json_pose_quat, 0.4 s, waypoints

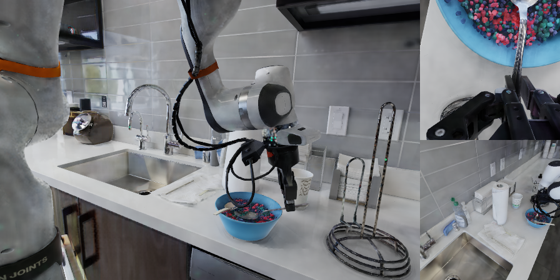R 545 -128 81, 14 -15 -98, 72 69 0, 15. Camera 20 -437 370, 62 76 -21, 78 -63 3
{"arm": {"position": [0.545, -0.128, 0.081], "rotation": [0.094, 0.389, 0.915, -0.041], "gripper": 0.015}}

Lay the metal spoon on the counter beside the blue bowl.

{"arm": {"position": [0.547, -0.127, 0.081], "rotation": [0.097, 0.389, 0.915, -0.040], "gripper": 0.000}}
